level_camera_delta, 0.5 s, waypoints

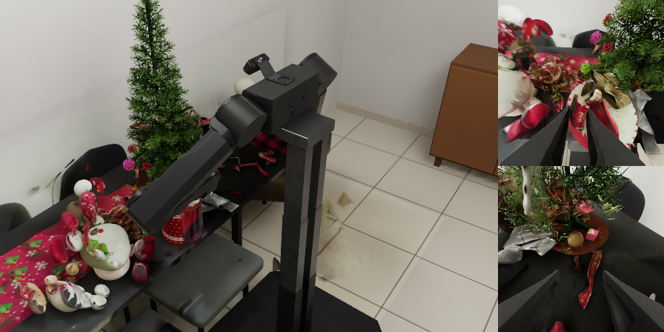R -140 1205 1878, -77 50 -40, -46 0 89, 67. L -262 1079 1412, -69 53 49, 57 -1 82, 24. Base. Camera 2069, 0 56 83, 100 0 0

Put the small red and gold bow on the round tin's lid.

R500501500500499499501 L500502499501500500493 B500500500
